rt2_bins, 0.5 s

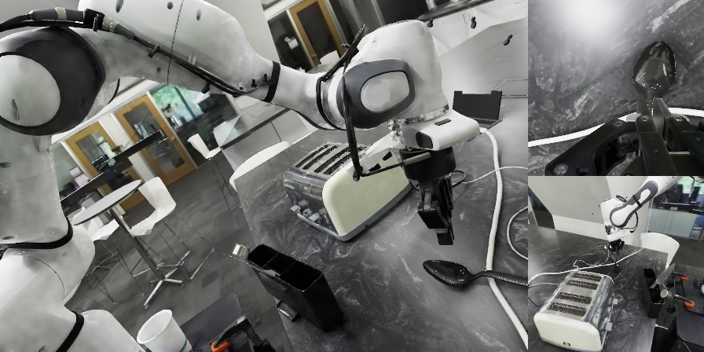R 600 -118 110, -20 -5 -98, 77 61 -19, 11. Camera 333 -548 505, 12 95 -30, 83 -26 -49

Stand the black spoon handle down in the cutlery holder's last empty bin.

0 137 118 115 84 79 133 165
